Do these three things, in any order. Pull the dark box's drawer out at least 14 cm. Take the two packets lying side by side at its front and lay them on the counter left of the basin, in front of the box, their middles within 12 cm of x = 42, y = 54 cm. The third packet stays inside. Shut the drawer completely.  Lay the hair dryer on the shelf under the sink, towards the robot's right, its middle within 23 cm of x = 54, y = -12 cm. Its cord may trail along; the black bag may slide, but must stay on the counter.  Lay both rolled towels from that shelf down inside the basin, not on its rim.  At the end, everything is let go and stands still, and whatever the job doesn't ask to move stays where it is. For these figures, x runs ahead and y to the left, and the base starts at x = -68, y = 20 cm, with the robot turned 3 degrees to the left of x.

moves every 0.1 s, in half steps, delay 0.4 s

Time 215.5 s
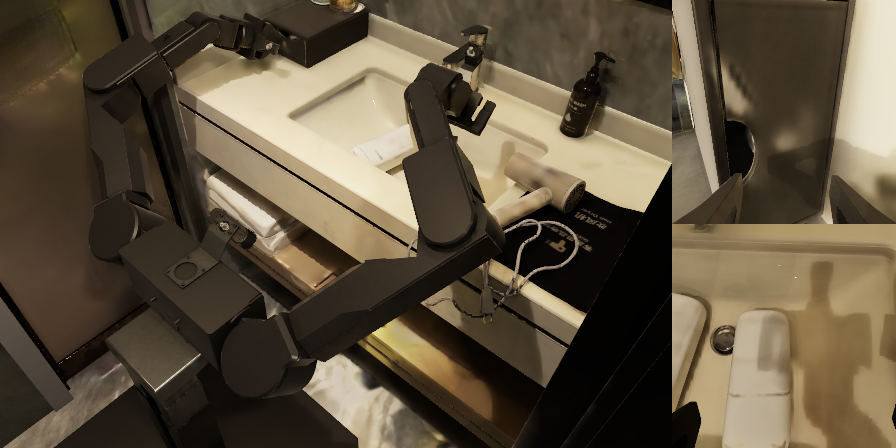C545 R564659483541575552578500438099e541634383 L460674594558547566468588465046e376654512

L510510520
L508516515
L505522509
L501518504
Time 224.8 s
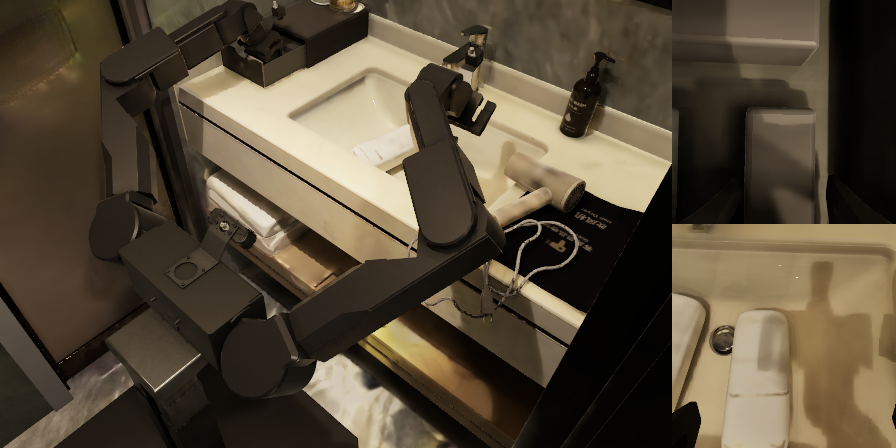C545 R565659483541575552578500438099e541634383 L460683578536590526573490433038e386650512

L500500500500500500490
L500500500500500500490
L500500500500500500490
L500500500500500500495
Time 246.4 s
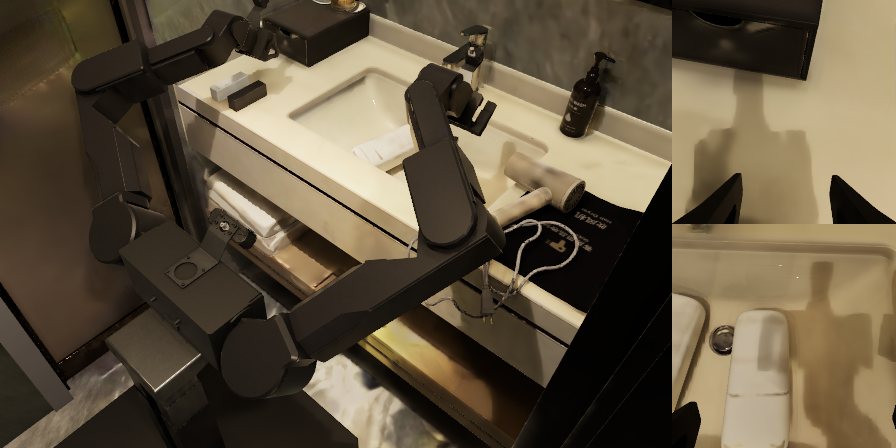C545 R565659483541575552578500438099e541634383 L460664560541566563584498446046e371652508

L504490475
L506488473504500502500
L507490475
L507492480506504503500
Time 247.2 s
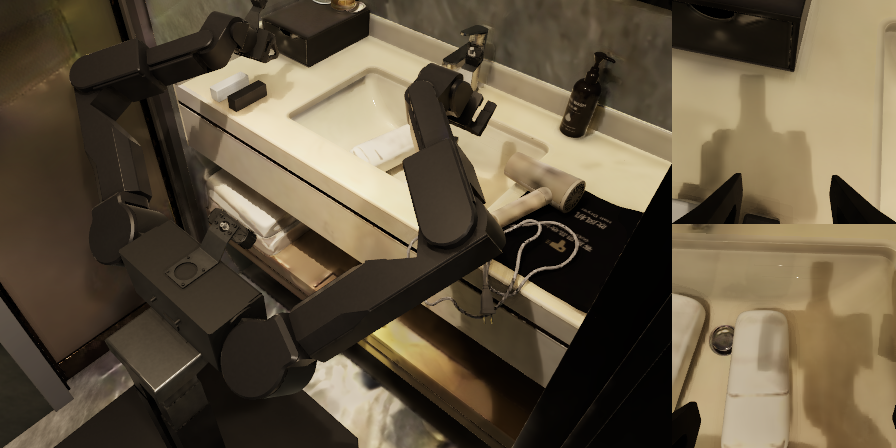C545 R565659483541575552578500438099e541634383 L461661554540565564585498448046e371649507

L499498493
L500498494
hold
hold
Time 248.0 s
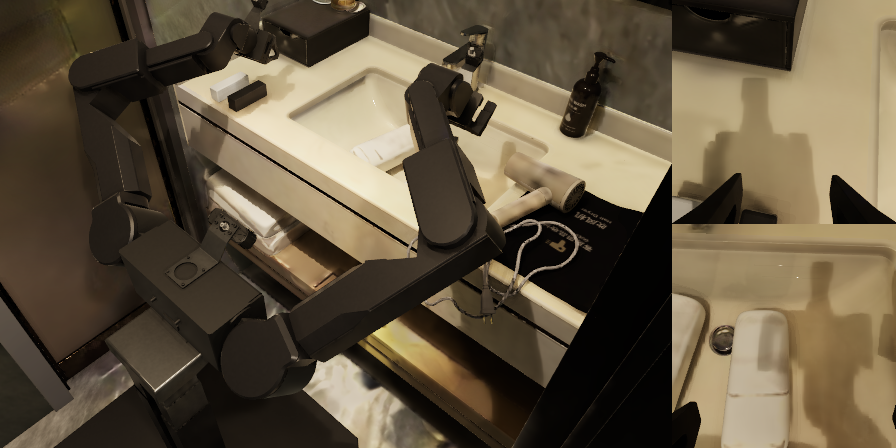C545 R565659483541575552578500438099e541634383 L461661553541565565585500447046e371649507

B506508481
B506509479
B505509480
B505509480
B505510480
B506510480
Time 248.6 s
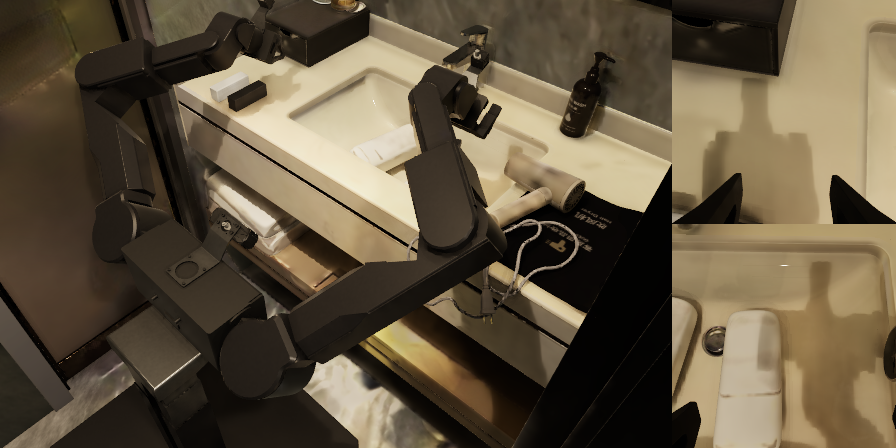C545 R567659480543575551577500436099e541634381 L465661553542564564583500445046e374649509

B506510480
B506510480
B505510480
B505510479
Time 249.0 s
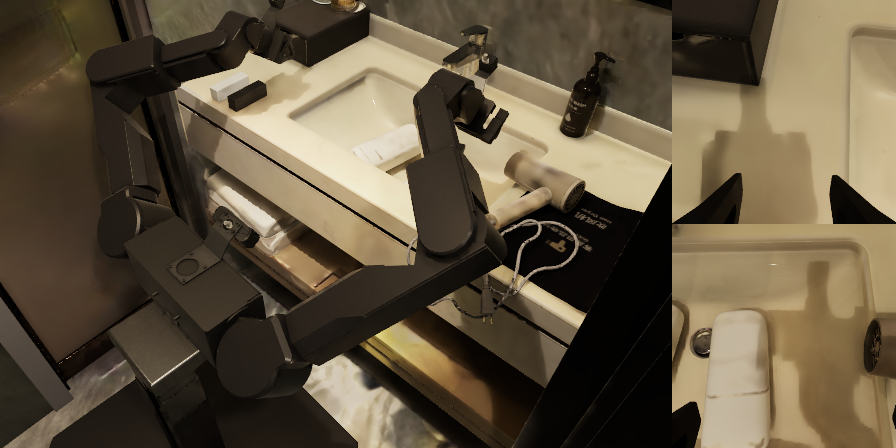C545 R570659477545575549574500433099e540634379 L471661553545564562581500441046e379649513

B505510479
B506510480
B506510480
B506510480
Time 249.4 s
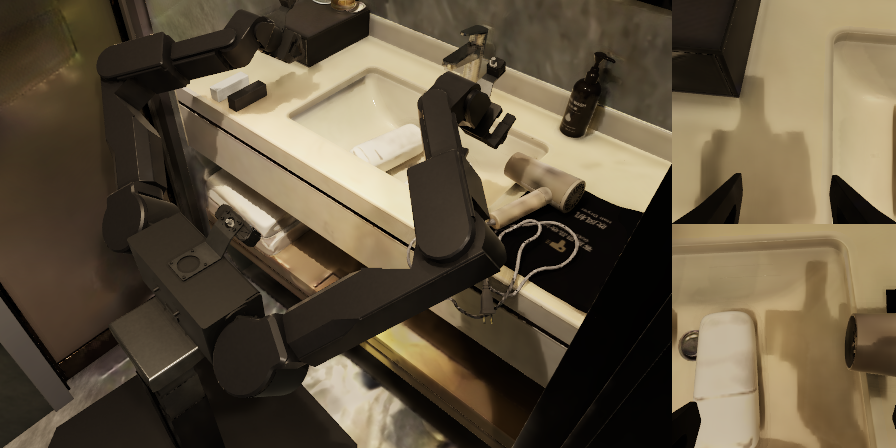C545 R573659473546575547571500430099e539634376 L477661553547564560579500438046e383649517

B505510480
B505509480
B505509480
B505509480
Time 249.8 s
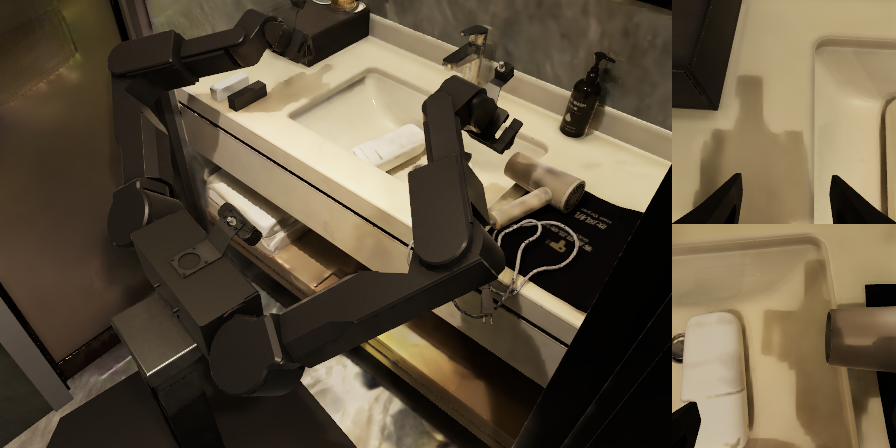C545 R576659469549575545568500427099e538634374 L484661553550564558576500435046e388649521

B506510480
B506510480
B506510480
B505510480
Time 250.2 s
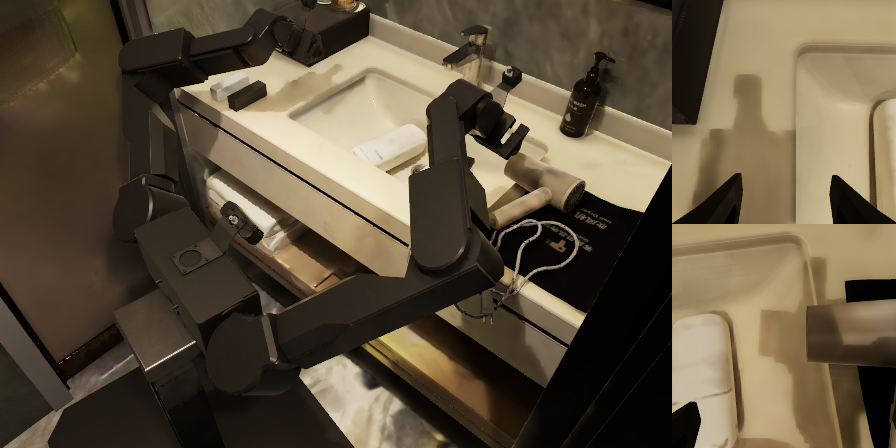C545 R579659465550575544565500424099e537634372 L489661553552564556574500432046e393649524

B505510480
B505510479
B505510479
B505510480
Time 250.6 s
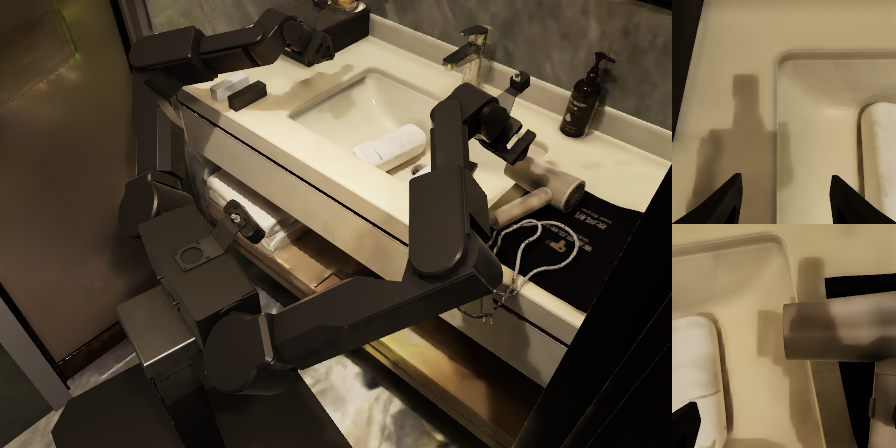C545 R581659461552575542562500422099e536634369 L495661552554564554571500429046e398649528

B505510480
B505510480
B505510480
B505510480
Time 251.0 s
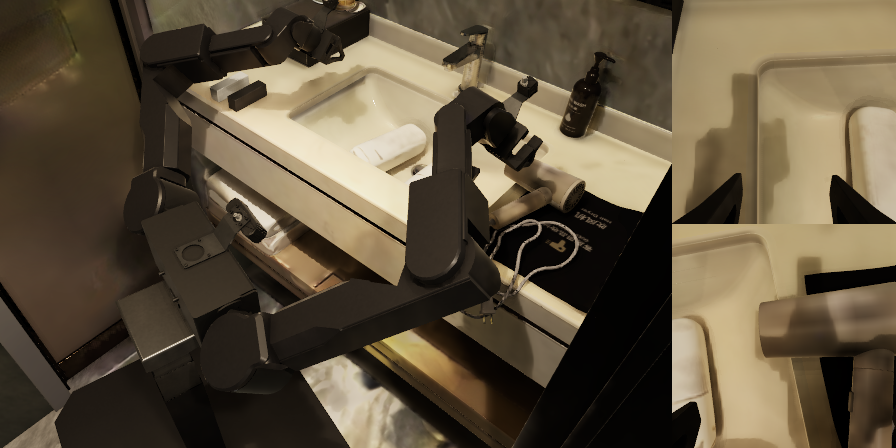C545 R583659457553575539559500419099e534634367 L501661551556564552568500427046e403649531

B505510480
B505510480
B506510480
B506510479
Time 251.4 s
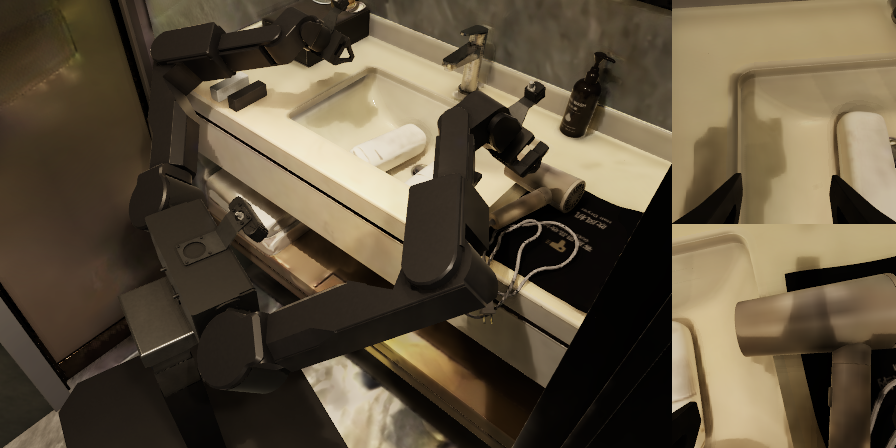C545 R586659453555575537556500417099e533634365 L507661550558564550565500424046e408649534

B505510479
B505510479
B505510480
B505510480
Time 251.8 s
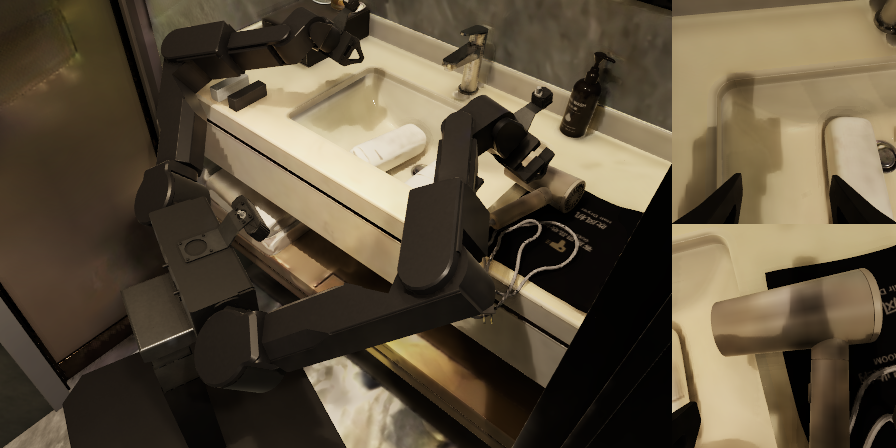C545 R588659449556575535553500415099e531634363 L513661549560564547562500421046e413649536

B505510480
B504508486
B503506491
hold
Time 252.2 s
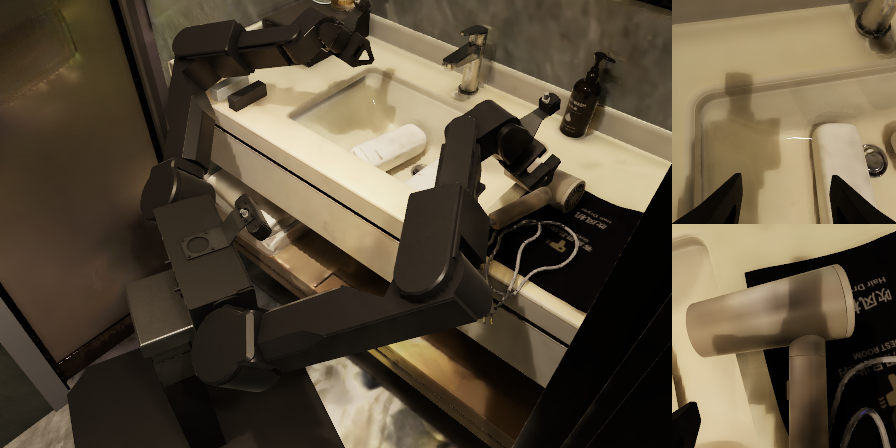C545 R589659444558575533549500413099e530634361 L519661548562564545559500419046e419649539

hold
hold
hold
hold
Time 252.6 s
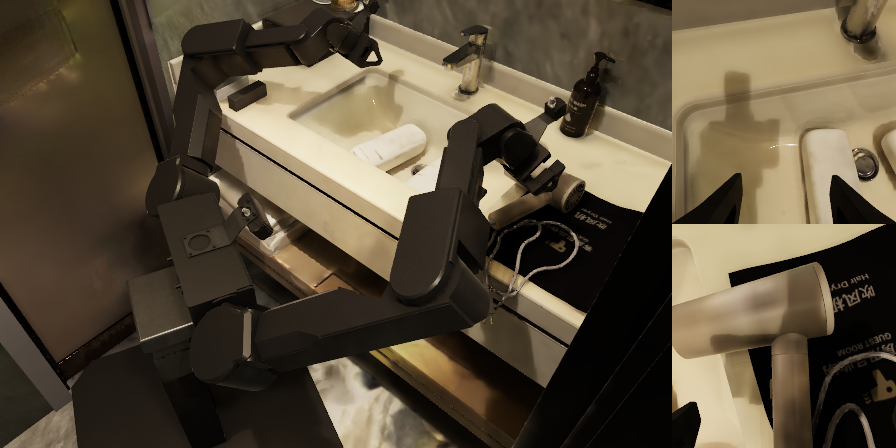C545 R591659441559575531547500411099e529634359 L524661547563564543556500417046e423649541

R505508502501498498471 L512504473499506502500
R512516508501498498471 L524508445498514504500
R515524507500498500483 L537508422498520505500
R511522505 L525506448498514504500
R514518504 L524504451498514504500
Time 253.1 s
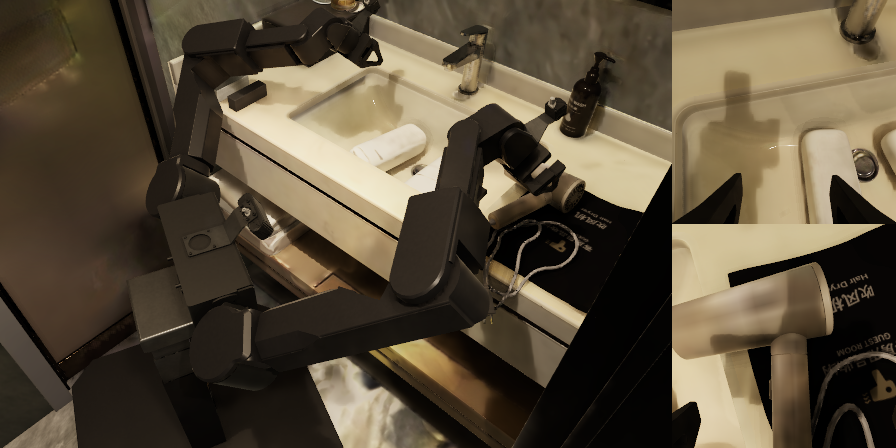C545 R591659441559574531547500412093e529634359 L524661546563565543556500417046e424648541

R517514505 L525506443498516504500
R521522507 L534508428500520504500
R516516503 L524506445498516504500
R515514505 L523504449498514504500
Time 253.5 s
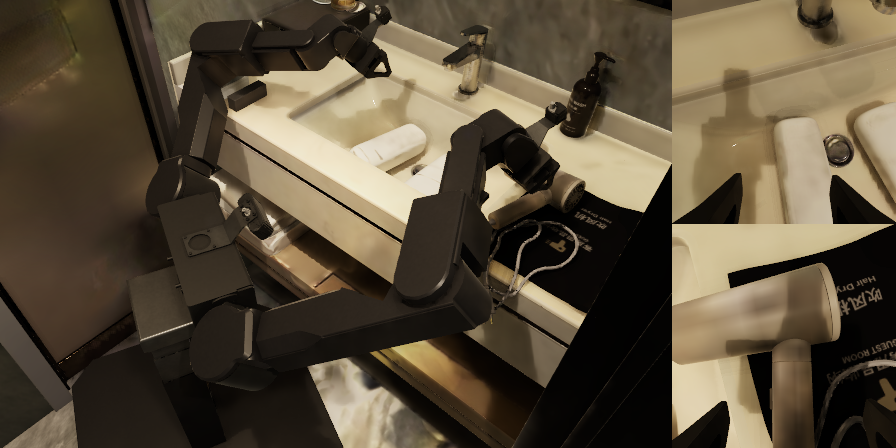C545 R593662443559574532548500412069e531636360 L529662536564567536548501412046e429646539

R516516507501498498500 L527504444497514503500
R518524508 L537508427498520504500
R513518506 L526504450499514502500
R510512502 L521504457497512503500
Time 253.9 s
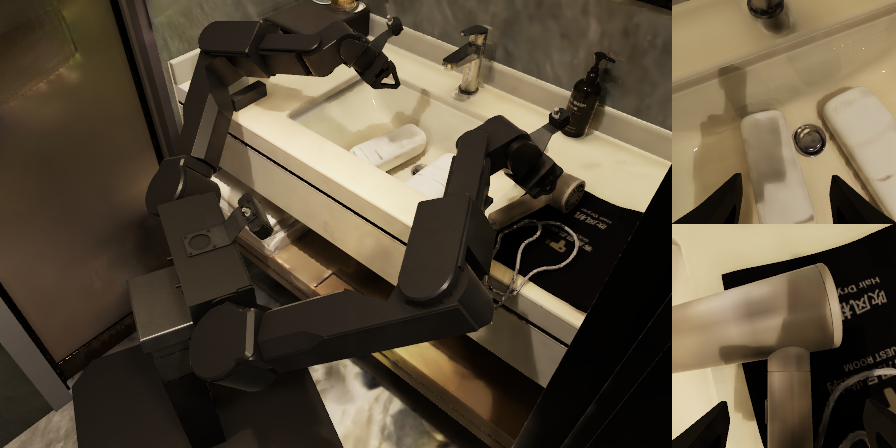C545 R595665443559574532548500412069e532637361 L533663525566569530539502408046e434645537

R511512505 L526504446496514505500
R511520505 L535506430496518505500
R507516503 L527500453497512503500
R505514504 L525498463497510501500
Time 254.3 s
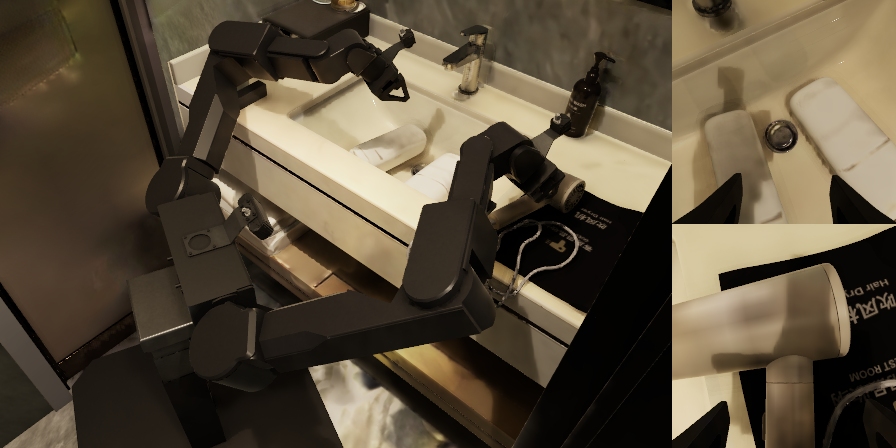C545 R597669444559574533549500413069e534639361 L538665514566571523529503404046e441644535

R505516504 L529498454495512502500
R503524503 L537504436494516504500
R501520503 L529502454497510503500
R498518505e512518499 L526500461495508502500
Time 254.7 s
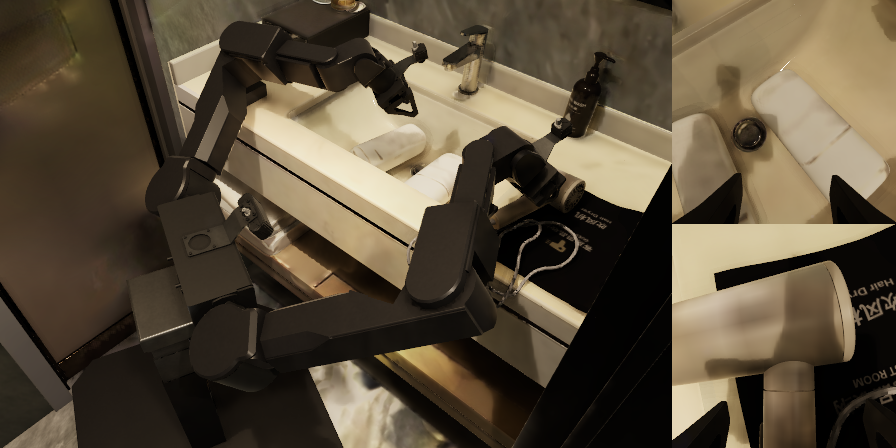C545 R598671445559574533549500413069e535641362 L543666503566574515518504402046e448642532

R495522506 L529498454495512502500
R492530508 L536502444495514502500
R495524502 L527502453497510503500
R498516499 L523498469495508502500
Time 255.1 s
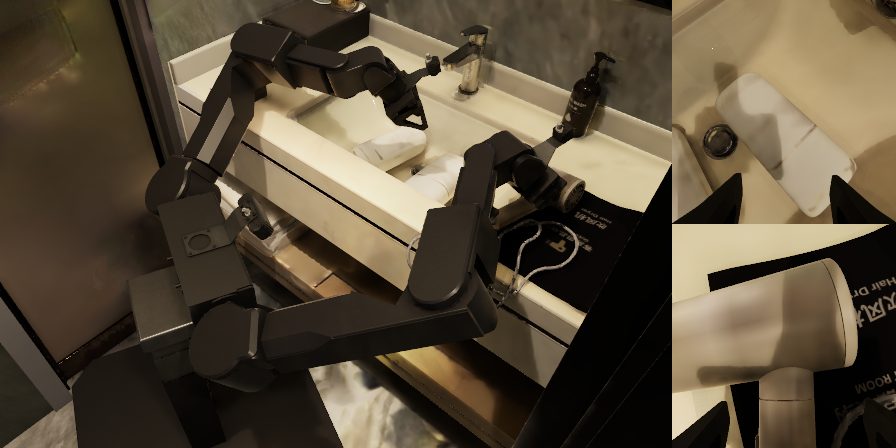C545 R600673445561573532548499412069e536642362 L548668492564576508508503400046e455642528

R499516497 L522496475495506502500
R499518497 L522498475495506502500
R499516497 L519500471495506502500
R500512496 L515498480495504502500
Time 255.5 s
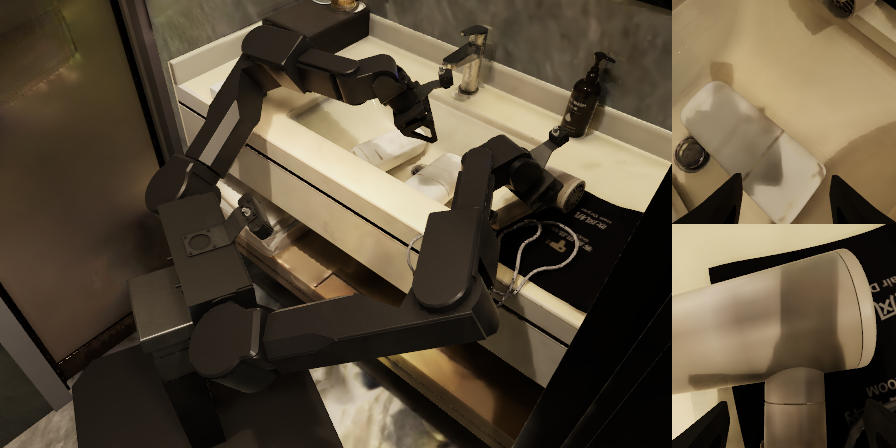C545 R599676446560573533549499413069e537644363 L552669483563577503500503400046e460641525

R500510496 L513496486
R500510496 L512496488496502500500
R500512496 L512496488
R498512495 L512498488495502502500
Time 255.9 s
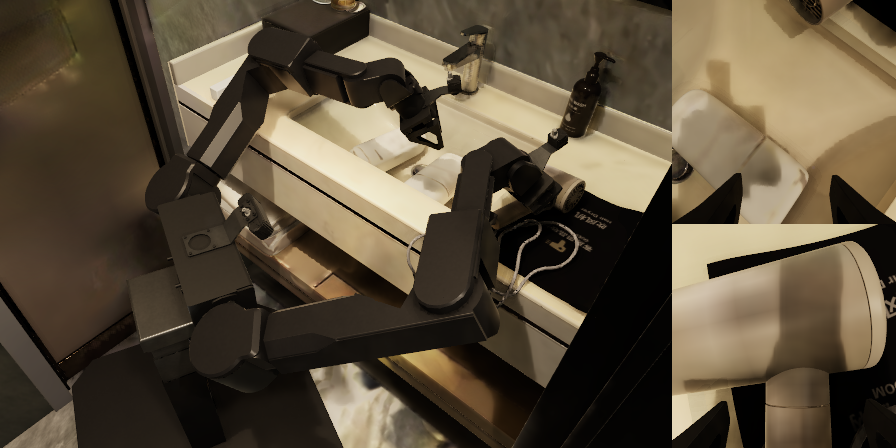C545 R600678447559573533549499413069e538645363 L555669478562578499495503400046e464641523

R498512495 L513498486495504502500
R498510495 L510496491
R500508496 L507496499
R500508496 L506496501
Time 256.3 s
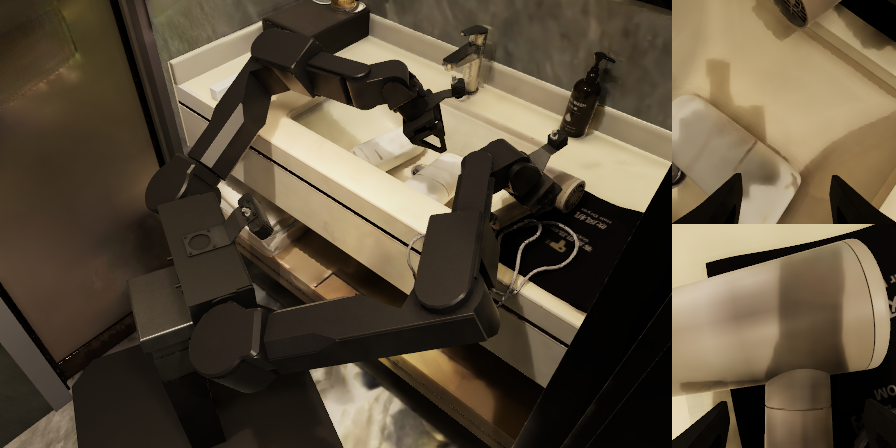C545 R600679447559573533549499413069e538645363 L556670475562579497493503400046e465641522

R500506496 L505496502
R500506496 L506496501
R500504496 L504498502
R499504497
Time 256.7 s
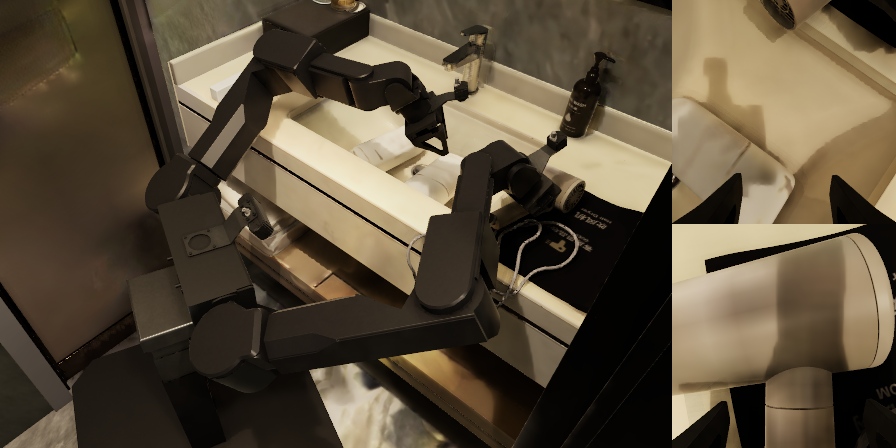C545 R600679447559574533549499413069e538646363 L557670474561579496491502400046e466642521

hold
hold
hold
hold
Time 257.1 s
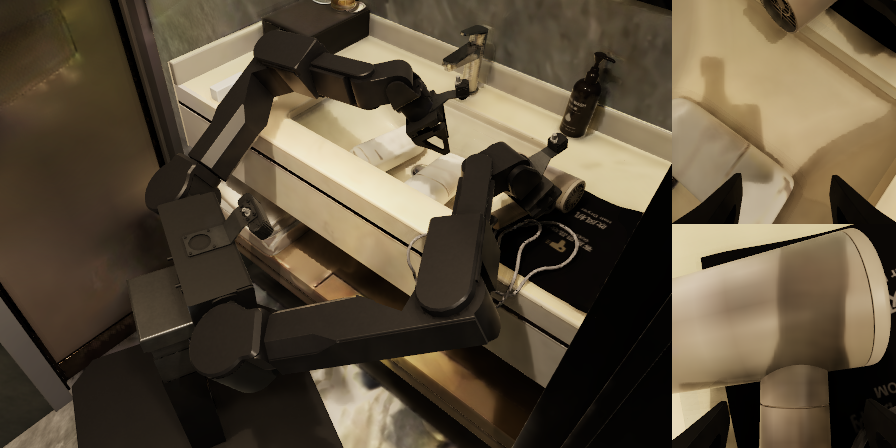C545 R600680446559574533549500413069e539646362 L557669474561579495491501400046e467642521

R500500500500500500460
R500500500500500500460
R500500500500500500460
R500500500500500500465
R500500500500500500466
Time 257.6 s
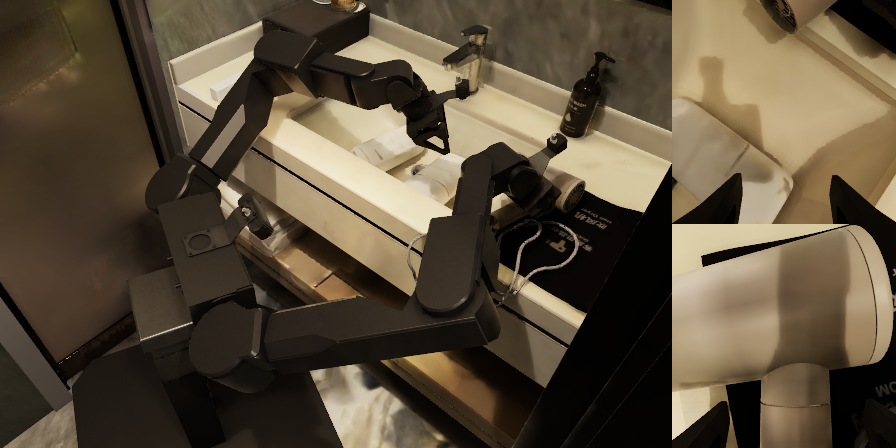C545 R599680446559574533549500413062e539646362 L557669474561579495491500400046e467642521

R500500500500500500466
R500500500500500500466
hold
hold
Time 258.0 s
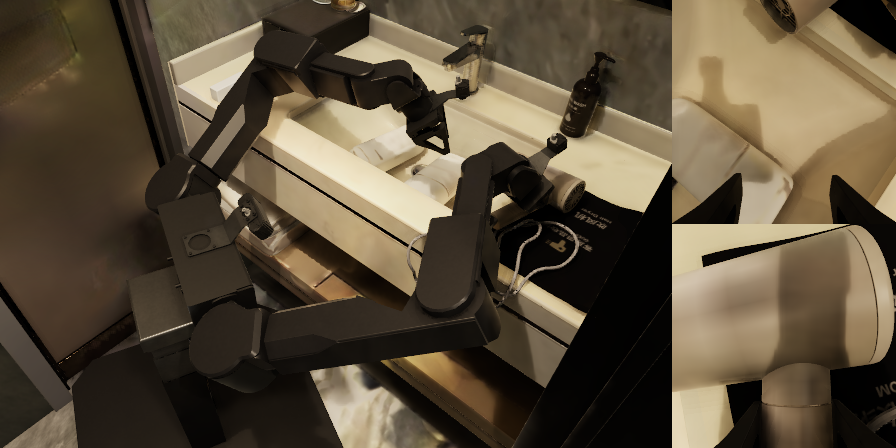C545 R599680446559574533549500413035e539646362 L557669474561579495491500400046e467642521

R495470496
R493440490
R496436489
R503418484505504493490
R500408476504502495490
R502416477505502493490
R500428456507502494490e484488458
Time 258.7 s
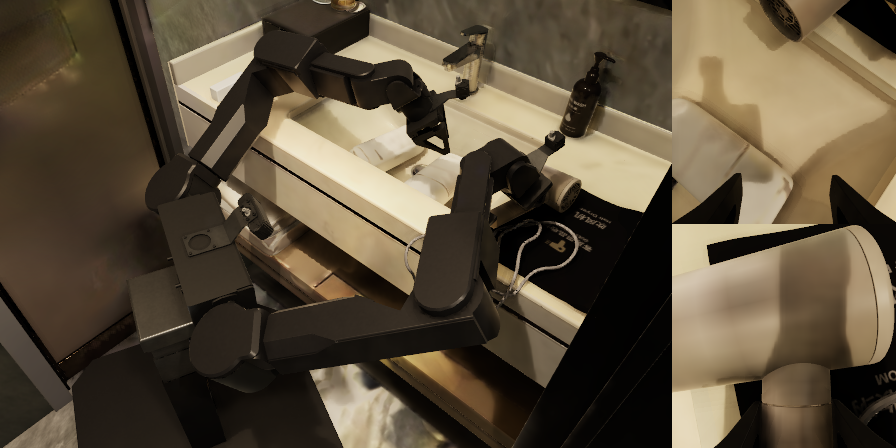C545 R597678446556576532551499414035e537644362 L557669474561579495491500400046e467642521

R491446437506500496490e486500433
R489454441509498495490
R477464444505494494490
R466468448503490493490
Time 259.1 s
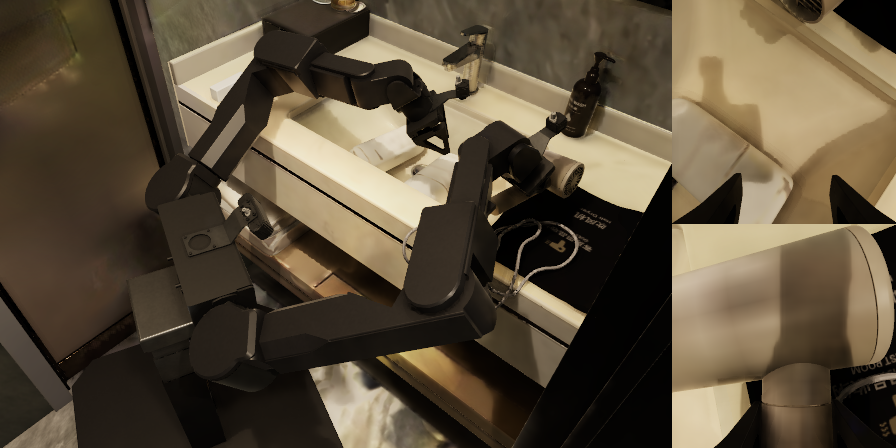C545 R595668443556576533553498415035e534640359 L557669474561579495491500400046e467642521

R462470442503488493490
R470470434505490493490 Le495492496
R469470432505490493490 Le495490496
R469472438505492493490 L500496504
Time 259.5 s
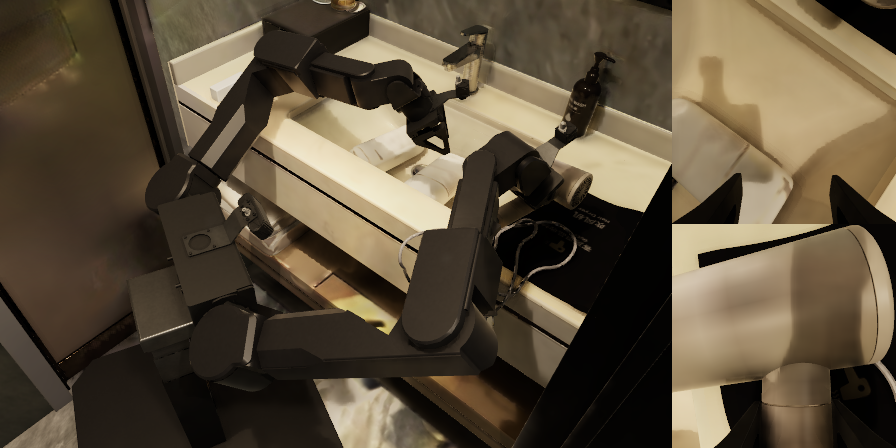C545 R593664431555576535554500416035e532642346 L557669474561579495491500400046e467642521

R469472438505492493490 L525500489
R466472439504490495490 L550508472
R469472438505490494490 L560520463
R472470435507492494490 L561528466
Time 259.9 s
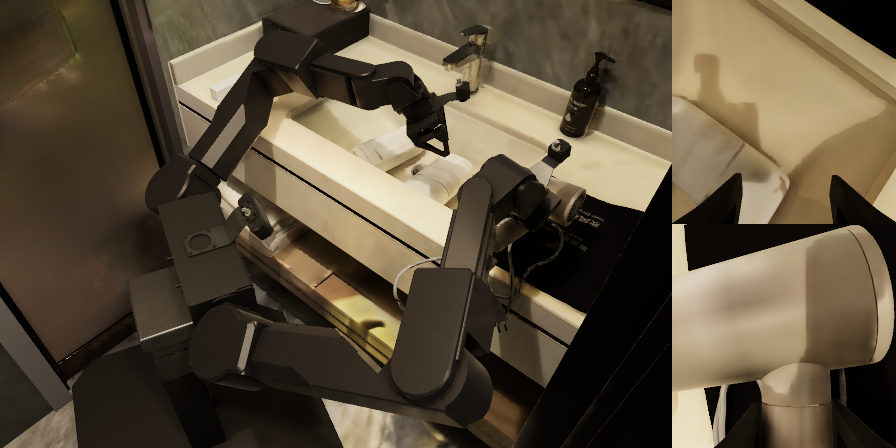C545 R587664418553575540560500420035e528645332 L557670473560580493491499400046e467642520

R468474433507492494490 L563532476
R471472437505492494490 L563526477
R469474438505490494490 L562526473
R469472438507490494490 L565526472e555528455
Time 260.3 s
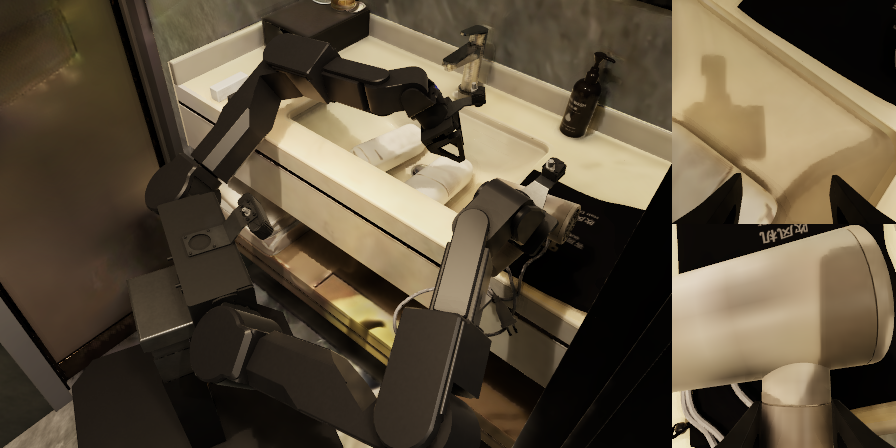C545 R581663404550574544566500425035e521651317 L567671466561579494490501401046e475641513

R469474436507492494490 L562526475e553530456
R485474460507498494490 L560528468495498502500
R494478489504500495490 L562518469
R495480506e488480501 L559516470
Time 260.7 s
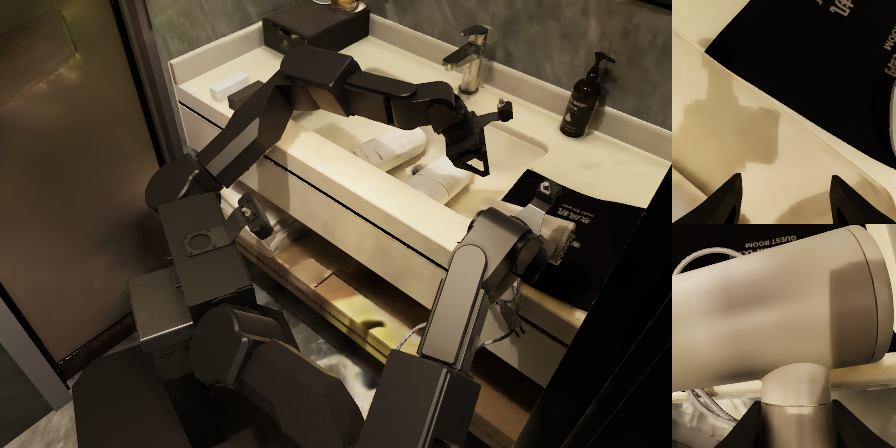C545 R575662391547574548572500430035e515657307 L579674461562578496491503400046e484644504

R495480507e486476502 L557522475
R497480503 L552522481
R497482507 L541518492
R498484510 L528524497
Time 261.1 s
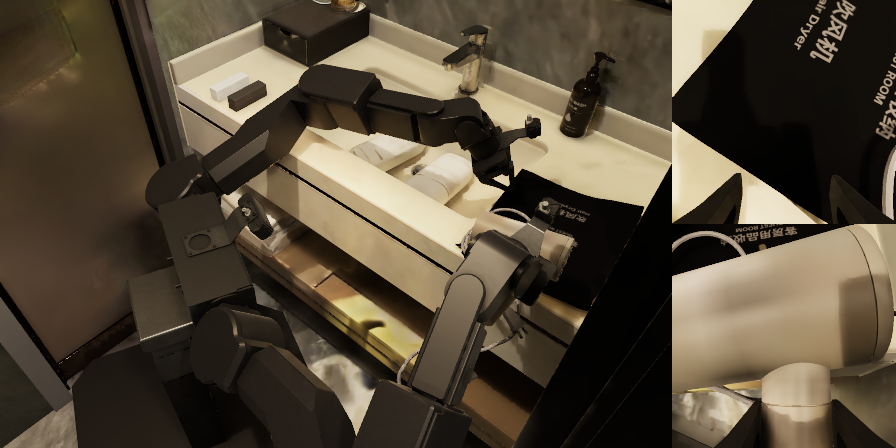C545 R573661385547572551572502431035e511661302 L590678453561579495490501401046e493648494

R499490508 L522528501
R501494503 L516532498
Re487484499 L510524498
Re487484501 L505520498
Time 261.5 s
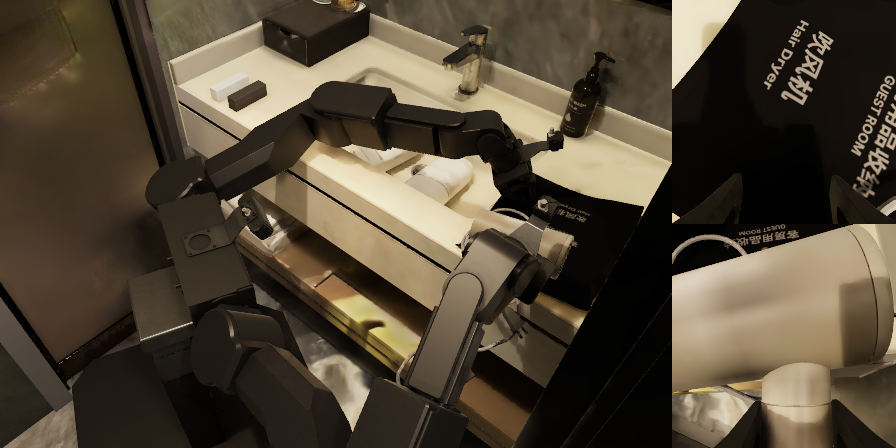C545 R573660385548572551572501431035e510659302 L598680448562578494491500400046e498651485

R502498495 L506518501
L504524500
L504526500
L503526497
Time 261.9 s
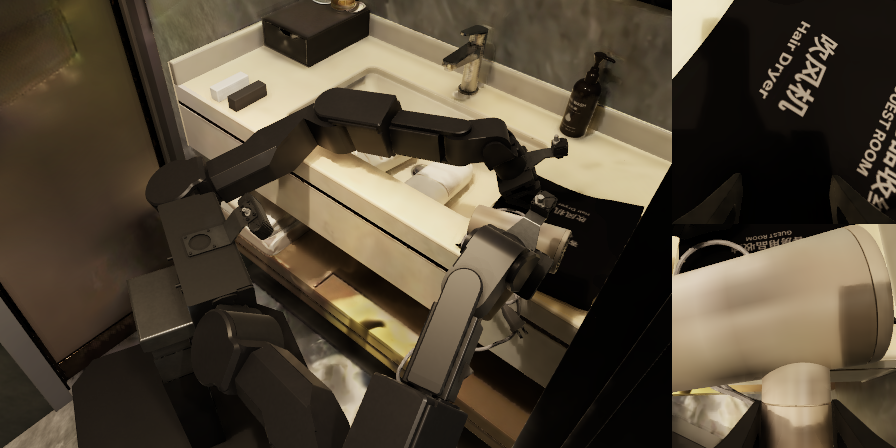C545 R572659386548571551573500431035e509658302 L599684448562579494491500400046e500653483

L503524497
L502520496
R501496498e491488500 L500514496
Re493490501 L500516496
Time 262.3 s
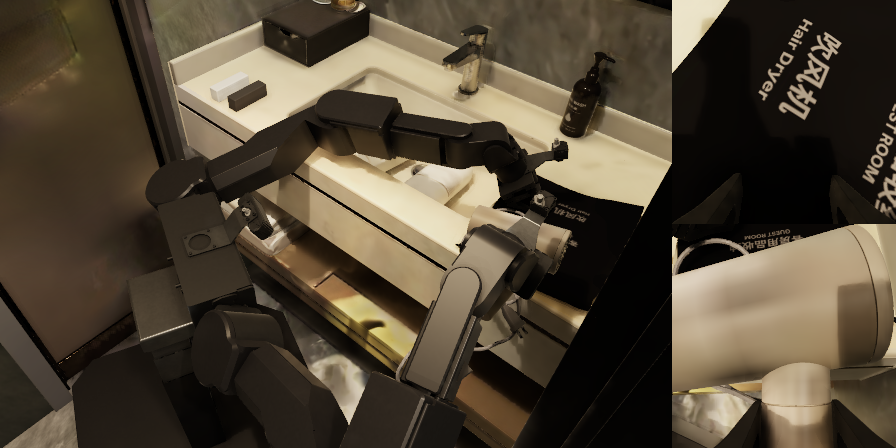C545 R572659386548571551573500431035e508657302 L600686448562578494491500400046e500654483

L500516496e505514502
L500514496
L497516492
L497512497
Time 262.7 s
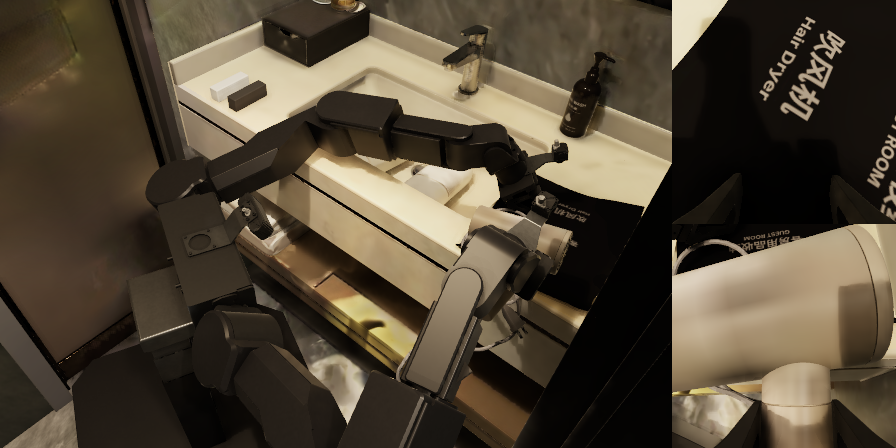C545 R573659386548571551572500431035e508656302 L601687448562578495491500400046e501655483

L497512497
L497510497
L497510497
L497510497
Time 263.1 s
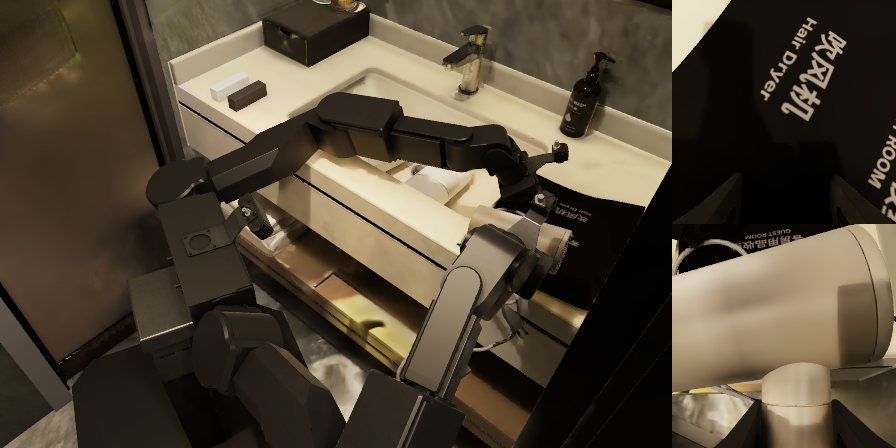C545 R572659386548571551572500431035e507656302 L601687448563578495492501400046e501656484

L497510497
L497510497
L497510497
L497510497
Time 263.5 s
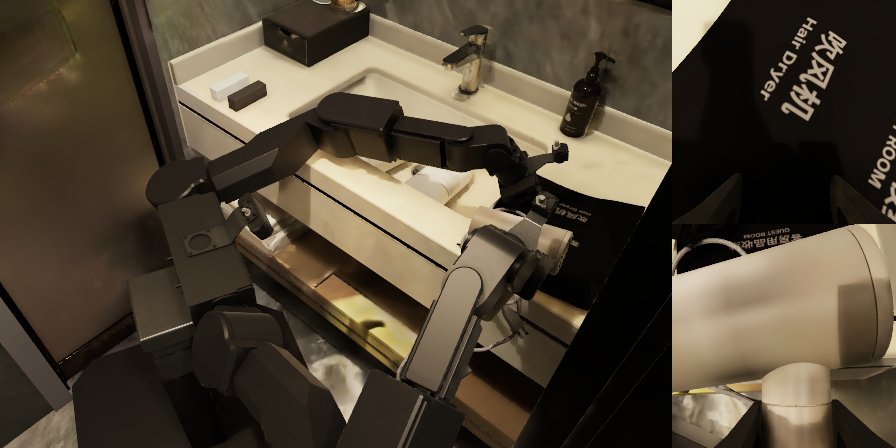C545 R573659386548571551572500431035e507656302 L601687448563578495492501400046e501656484

L497510497
L497510497
L497510497
L497510497
R484522493499496502490 L497510497
R466546483497492501490 L497510497
R451566476497490503490 L497510497
R460556482498492504490 L499510497
R462554487497492503490 L499510497
R457560489496490500490 L498510499
R446576483497488503490 L498510499
R463558486498492504490 L498510499
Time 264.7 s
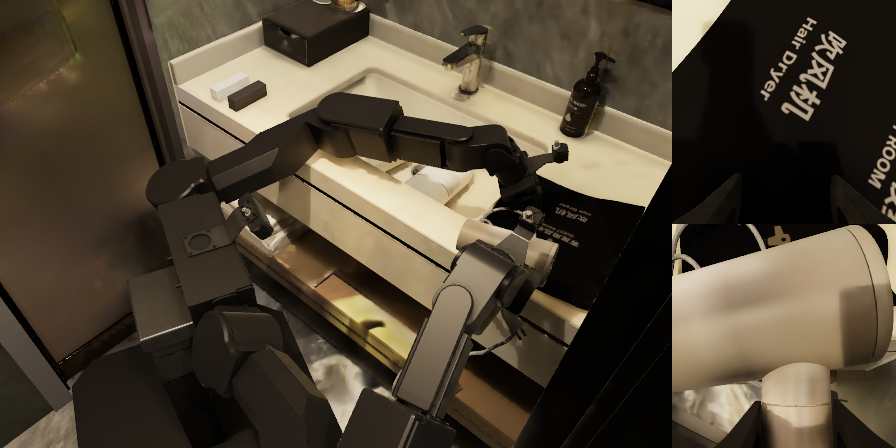C545 R568666383545572552575501434035e505661298 L601687448563578495492500400046e501656484

R468558493497494501490 L498510499
R467570496498492499490 L498510499
R456590496498490504490 L498510499
R468570494498494505490 L498510499
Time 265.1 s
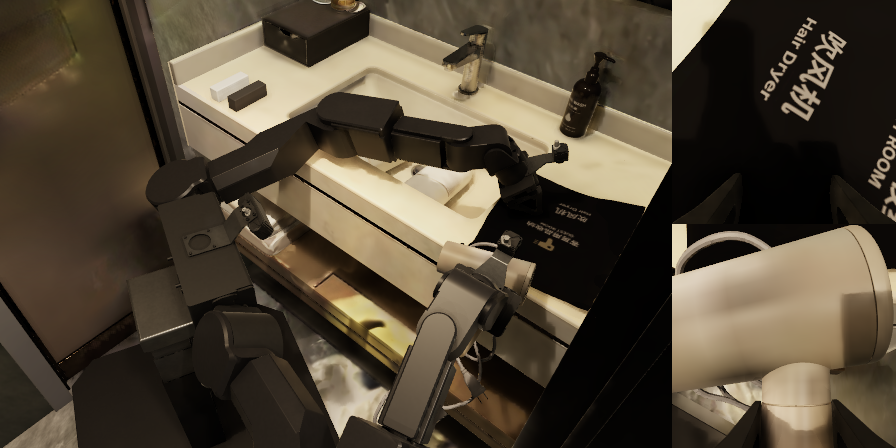C545 R561676380542573554578501438035e501670292 L601687448563578495492500400046e501656484

R472564503498494504490 L498510499
R473570506500494500490 L498510499
R466594502498492504490 L498510499
R470574500498494505490 L498510499
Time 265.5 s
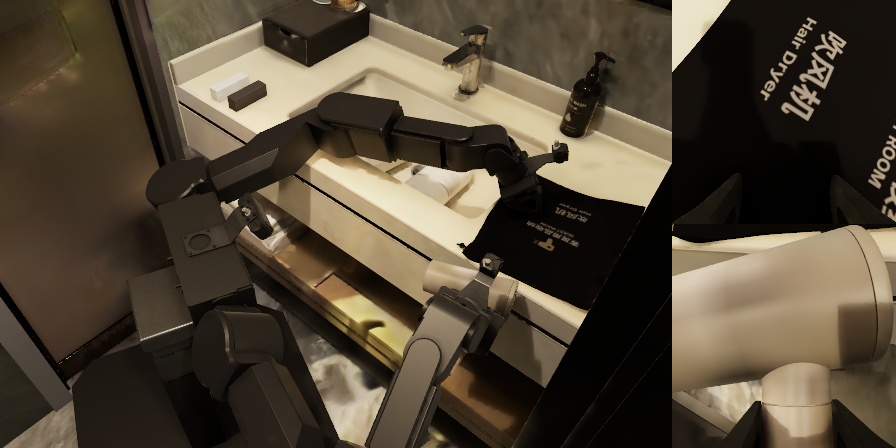C545 R557685379541573555580500440035e499677289 L601687448563578495492500400046e501656484

R470566504501494503490 L498510499
R473568508501492498490 L498510499
R463594503499492506490 L498510499
R470572504499494506490 L498510499
